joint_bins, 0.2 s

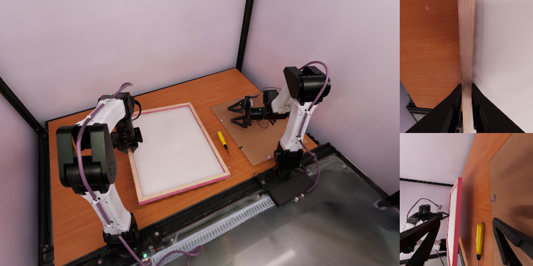R joints -22 103 28 29 -70 37, 329 -269 75, 58 78 -24, -2 -29 -96, 86. L joints -21 99 77 -66 -7 -17, 303 207 113, 7 10 -99, -8 -99 -11, 15. Camera -250 178 782, 59 -29 -76, -44 -90 0

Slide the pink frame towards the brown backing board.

128 128 128 128 128 128 255 128 127 127 128 128 128 0
